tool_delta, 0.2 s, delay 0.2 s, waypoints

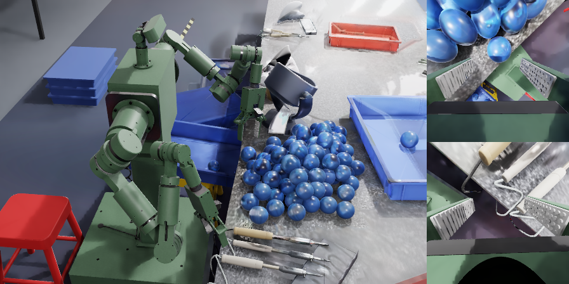R 13 1103 1059, 30 95 -5, 52 -21 -83, 85. L 142 1052 1565, -9 96 -25, -77 -22 -59, 84. Camera 1141, 0 56 83, 100 0 0

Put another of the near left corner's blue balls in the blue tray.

L519505498501501500501
